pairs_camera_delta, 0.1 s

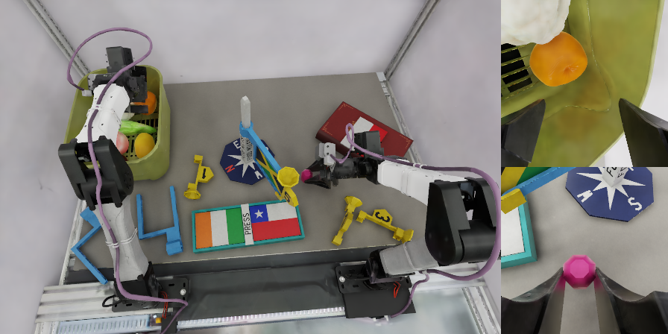R 179 26 817, -89 7 45, 11 -92 37, 34. L -360 -251 879, -36 -20 91, 3 -98 -20, 88. Camera 816, -1 -45 -89

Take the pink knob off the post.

R: position x=-1 y=+25 z=-4 rotation rx=-3.3 ry=-4.5 rz=-0.1 grip=-34 | L: position x=-2 y=+1 z=+1 rotation rx=-0.1 ry=-0.1 rz=-0.2 grip=+1
